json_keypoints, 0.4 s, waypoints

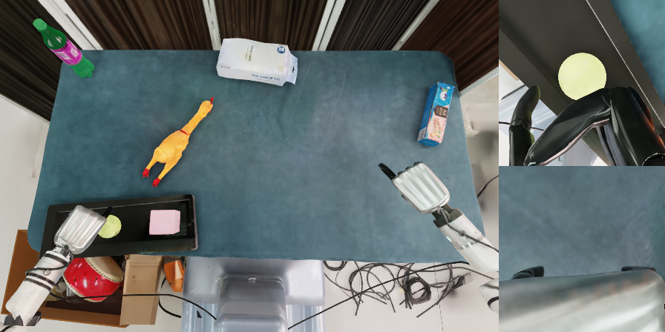R 443 -371 167, 23 21 -95, 71 63 31, 95, tips -22 70 138, -29 153 142, -31 76 88, -43 82 70, -59 83 59. L 337 434 96, -3 -6 -100, 85 -52 1, 93, tips 31 71 135, 46 153 141, 41 79 87, 54 82 72, 65 80 56. Camera 300 -8 899, 25 2 -97, -1 -100 -2
{"right": {"points": [415.4, -395.3, 280.8, 402.2, -407.1, 148.8, 484.2, -334.2, 184.6], "thumb": [-21.8, 69.8, 138.0], "index": [-29.2, 153.3, 142.0], "middle": [-31.1, 75.7, 87.9], "ring": [-43.3, 82.3, 70.4], "little": [-59.5, 83.3, 58.5]}, "left": {"points": [340.7, 441.9, 215.2, 385.6, 405.0, 96.0, 289.0, 463.7, 95.0], "thumb": [30.8, 70.9, 134.7], "index": [46.1, 152.7, 140.6], "middle": [40.9, 78.9, 86.6], "ring": [53.6, 82.4, 71.7], "little": [65.1, 79.5, 55.9]}}

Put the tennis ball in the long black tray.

{"right": {"points": [415.8, -395.2, 280.8, 401.1, -408.3, 148.2, 486.0, -332.8, 185.2], "thumb": [-21.8, 70.4, 137.7], "index": [-29.3, 152.7, 142.1]}, "left": {"points": [358.9, 505.3, 281.5, 401.7, 460.9, 162.4, 297.5, 519.7, 163.1], "thumb": [30.9, 70.3, 135.0], "index": [46.0, 153.3, 140.5]}}
